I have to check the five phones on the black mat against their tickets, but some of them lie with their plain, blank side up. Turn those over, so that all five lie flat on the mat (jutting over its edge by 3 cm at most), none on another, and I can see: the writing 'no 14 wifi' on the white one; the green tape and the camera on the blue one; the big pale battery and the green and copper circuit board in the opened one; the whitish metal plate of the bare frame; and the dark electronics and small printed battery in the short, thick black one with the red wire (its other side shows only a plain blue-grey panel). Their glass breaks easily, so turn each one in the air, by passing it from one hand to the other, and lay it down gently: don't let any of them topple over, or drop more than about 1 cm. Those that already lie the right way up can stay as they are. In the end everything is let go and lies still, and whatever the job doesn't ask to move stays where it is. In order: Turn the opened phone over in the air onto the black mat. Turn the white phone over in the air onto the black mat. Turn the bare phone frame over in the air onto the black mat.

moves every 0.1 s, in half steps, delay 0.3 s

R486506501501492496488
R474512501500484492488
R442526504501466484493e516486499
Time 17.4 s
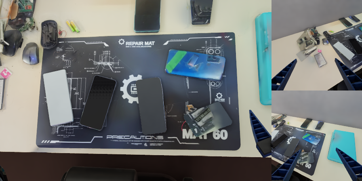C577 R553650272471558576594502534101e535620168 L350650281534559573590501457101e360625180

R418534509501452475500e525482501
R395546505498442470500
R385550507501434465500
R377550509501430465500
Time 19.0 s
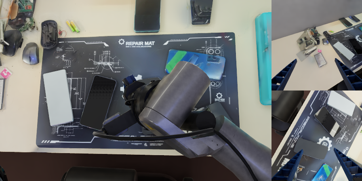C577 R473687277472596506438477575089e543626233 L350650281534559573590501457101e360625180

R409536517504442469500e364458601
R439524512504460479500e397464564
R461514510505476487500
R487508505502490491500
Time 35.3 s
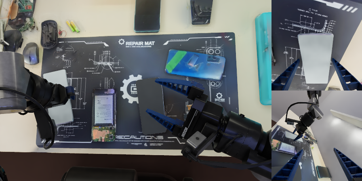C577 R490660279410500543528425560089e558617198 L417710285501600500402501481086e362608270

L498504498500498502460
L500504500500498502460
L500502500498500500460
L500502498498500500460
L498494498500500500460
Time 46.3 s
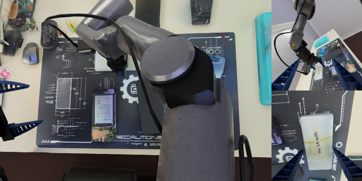C577 R468711316499600499502501600088e505605275 L425653274599503516511560420086e335612212

R505452493500484502500
R509456486502472502500
R517470474502454500500
R523482463500440500500
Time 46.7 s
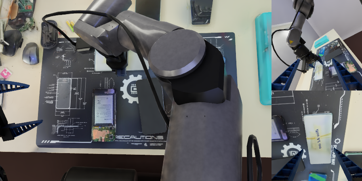C577 R469704315499600499497501600088e510601276 L425653274599503516511560420086e335612212

R529492453500434500500
R531494451502432500500
R530496449500430500500e556498482
R531496451500430500500e553500481
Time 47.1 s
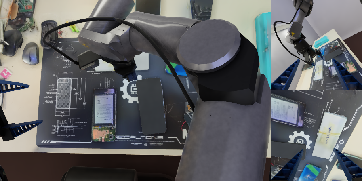C577 R473699308499600499457500590088e520597276 L425653274599503516511560420086e335612212

R528498447498432500500
R528498447500430500500
R530498449500430500500
R530496449500430500500
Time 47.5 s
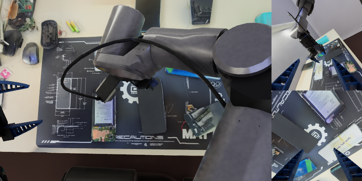C577 R479699297500600499417500556088e530594273 L425653274599503516511560420086e335612212

R526496456500440500500e539494480
R523496461500448500500e534500479
R513498473500464502500
R509498482500478502500
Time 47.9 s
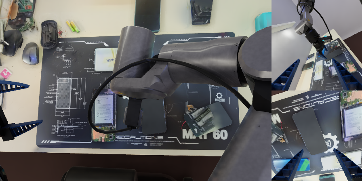C577 R485699287501600500400501508088e537592270 L425653274599503516511560420086e335612212

R504498491500490500500
hold
hold
hold
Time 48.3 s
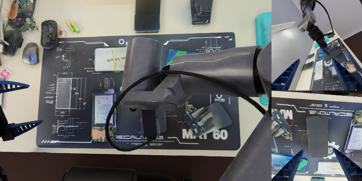C577 R487698283500600500401500489088e541591268 L425653274599503516511560420086e335612212

hold
R500506500
R500514502
R500530500
R500542500
R499544496
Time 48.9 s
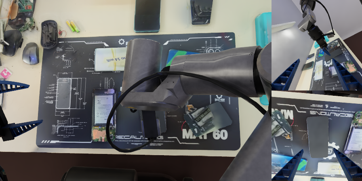C577 R487699283500600500401500489088e540593268 L425653274599503516511560420086e335612212

R502542498e496540489
R502532498e500534488
R500522498
R496512501
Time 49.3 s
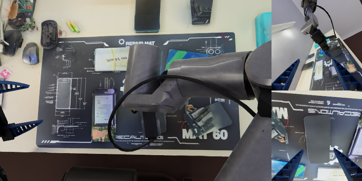C577 R487707284500600500401500488088e539597267 L425653274599503516511560420086e335612212

R496508503
R498504502
hold
hold
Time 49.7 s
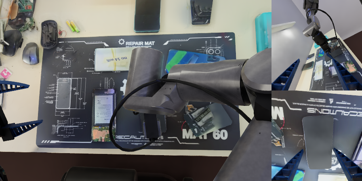C577 R487711283500600500401500489088e538601266 L425653274599503516511560420086e335612212

hold
R500500500500500500460
R500500500500500500460
R500500500500500500460
R500500502500500500460
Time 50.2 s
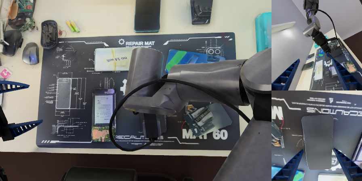C577 R487711283500600500401500489074e538601266 L425653274599503516511560420086e335612212

R500500502500500500460
R500492500
R500484500
R498466500
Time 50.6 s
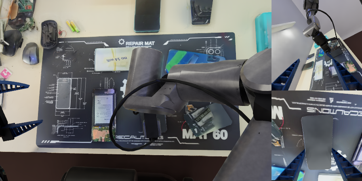C577 R487711283500600500401500489074e538600266 L425653274599503516511560420086e335612212

R496452503501500504490
R486440503501500516490
R478434502499502527490
R465432499499504543490
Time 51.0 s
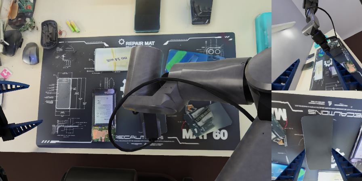C577 R487705283499600499401499489074e541597265 L425653274599503516511560420086e335612212

R457432499499506555490e575478436
R458436492498508562490e571490426 L504502499506502499500
R455438491497508564490 L508502498512502500500
R458440492496508562490 L520502496529506500500
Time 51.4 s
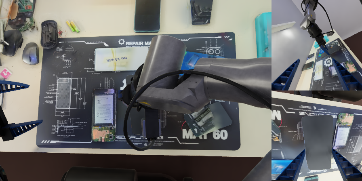C577 R479691282470595498405470490074e552591258 L425653274599503516511560420086e335613212

R460444496496508558490 L525504495541510502500
R477468499497508537490 L516500501525506501500
R475466499496508540490 L521502502533506499500
R458446494497506556490 L534504497555512501500
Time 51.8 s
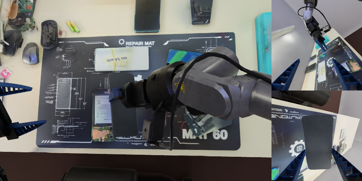C577 R468678280430571498429430493074e561593245 L429654273599501512507574433086e337616213

R454440493495508564490 L542504495564514501500
R453440491493508567490e468604435 L540504498566514501500e542548508
R458446494494508560490e458598445 L535504499555512501500e540542504
R462450495495508554490 L529502502547508499500
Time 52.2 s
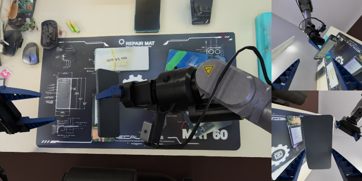C577 R459665279406535500465406496074e560608234 L435655272600500503501595468086e343624214

R473466499495504536490 L518500500533506499500
R482480500497502523490 L514500499518504500500
R492488502500502512490 L508500500508502500500
R498496500 L504498499
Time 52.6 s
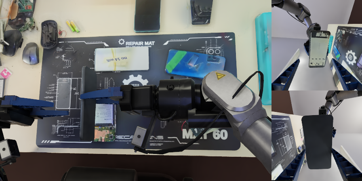C577 R453657278400505502495400500074e554620227 L440656272600500498500600496086e348629216

hold
hold
hold
hold
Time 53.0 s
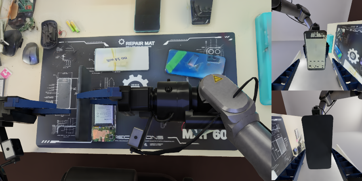C577 R452656278400500503500400500074e552624226 L441656272600500497500600500086e349630216

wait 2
L510500500
L518500500
L535498499
L547498499
L551498498
L544500497
L530500498
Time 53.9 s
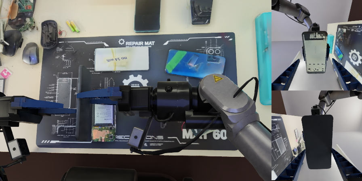C577 R452656278400500503500400500074e552624226 L447656272600500497500600500086e351631217

L516500499
L506500501
hold
hold
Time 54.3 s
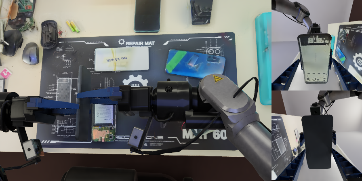C577 R452656278400500503500400500074e552624226 L454656271600500497500600500086e353633218

hold
L500500500500500500460
L500500500500500500460
L500500500500500500460
L500500500500500500460
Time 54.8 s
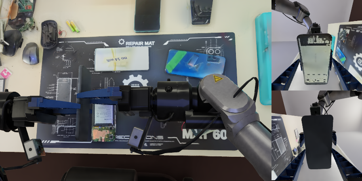C577 R452656278400500503500400500074e552624226 L454656272600500497500600500073e354633218

L500500500500500500460
hold
R500500500500500500516
R500500500500500500516
